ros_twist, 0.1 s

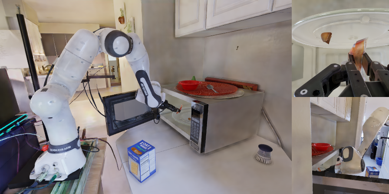R 658 322 151, 88 9 -46, -10 99 1, 20. Camera 287 -615 537, 14 95 -27, 99 -15 -4

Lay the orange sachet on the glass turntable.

twist: {linear: {x: 0.034, y: 0.005, z: -0.024}, angular: {x: -0.02, y: 0.03, z: -0.02}}
gripper: {position: 0.000}
